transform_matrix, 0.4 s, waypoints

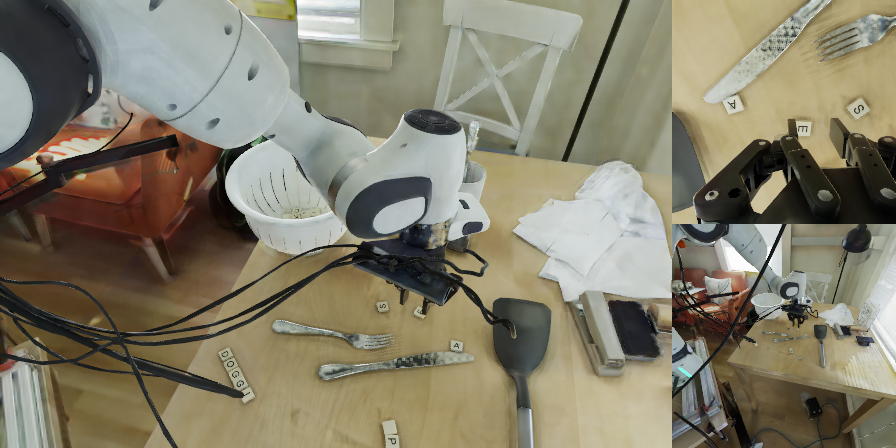R 662 -32 50, 2 -3 -100, -43 90 -3, 36. Camera 318 -369 680, 36 63 -69, 85 -53 -3
matrix: -0.901 -0.434 0.021 0.662 -0.434 0.900 -0.028 -0.032 -0.006 -0.034 -0.999 0.050; gripper: 0.036

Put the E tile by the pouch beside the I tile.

matrix: -0.927 -0.376 -0.004 0.682 -0.376 0.927 -0.010 -0.028 0.007 -0.008 -1.000 0.013
